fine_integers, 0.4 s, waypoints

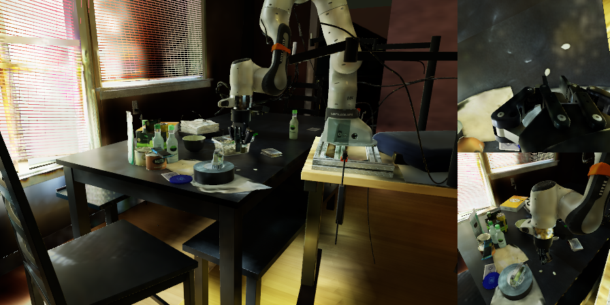R 369 219 88, 0 0 -100, -83 55 0, 25. Camera 9 1421 427, 31 -91 -27, -95 -32 0
36930,21918,8806,14870,-27660,76,2523

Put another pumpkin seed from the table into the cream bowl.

37308,22696,6863,14213,-27962,14,2451
